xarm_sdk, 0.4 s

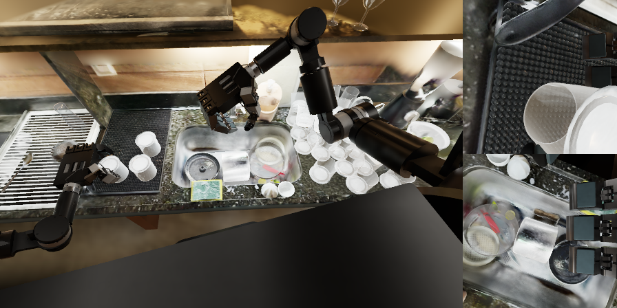R 443 -145 272, -8 -42 -90, -46 -79 41, 33, tips -112 -66 130, -103 -105 130, -78 -122 129, -56 -141 123. L 518 352 61, -1 -14 -99, 83 55 -8, 56, tips -107 55 138, -133 142 133, -94 145 134, -66 157 127. Base. Head -14 57. Camera 40 -17 767, 53 -13 -84, -24 -97 0
right.set_servo_cartesian([442.6, -144.9, 271.9, 155.6, -7.7, -26.6])
right.set_gripper_position(248)
right.move_thumb(-112.2, -66.1, 130.0)
right.move_index(-103.2, -104.8, 130.0)
right.move_middle(-78.4, -122.1, 129.1)
right.move_ring(-55.9, -141.5, 122.9)
left.set_servo_cartesian([517.8, 351.9, 61.5, -175.2, 6.5, 124.2])
left.set_gripper_position(419)
left.move_thumb(-107.0, 55.3, 138.2)
left.move_index(-132.8, 141.7, 133.1)
left.move_middle(-94.3, 144.6, 133.6)
left.move_ring(-65.8, 157.0, 126.6)
base.move(0.0, 0.0, 0.0)
head.move(-14.3, 57.3)

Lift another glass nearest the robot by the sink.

right.set_servo_cartesian([434.8, -164.8, 262.4, 155.7, -7.8, -24.9])
right.set_gripper_position(240)
right.move_thumb(-112.3, -66.2, 129.9)
right.move_index(-103.3, -104.9, 130.0)
right.move_middle(-78.5, -122.3, 129.1)
right.move_ring(-55.7, -141.1, 122.8)
left.set_servo_cartesian([518.0, 351.7, 61.6, -175.2, 6.5, 124.1])
left.set_gripper_position(404)
left.move_thumb(-107.4, 54.8, 138.4)
left.move_index(-132.4, 141.3, 133.9)
left.move_middle(-94.2, 144.6, 133.9)
left.move_ring(-65.9, 157.2, 126.6)
head.move(-14.2, 57.2)
